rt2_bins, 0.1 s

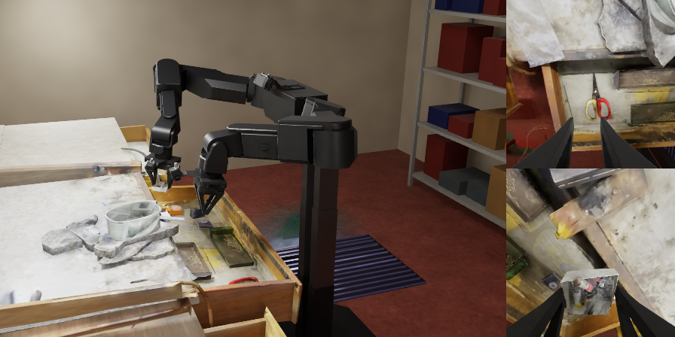R 535 -77 61, 9 -2 -100, 81 -58 9, 50. L 508 331 140, 20 -1 -98, -8 -100 0, 27. Base. Camera 875 1631 739, -34 -88 -34, -93 36 0

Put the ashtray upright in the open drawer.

0 115 130 109 131 127 129 166 128 128 128 128 128 128 182 128 128 128
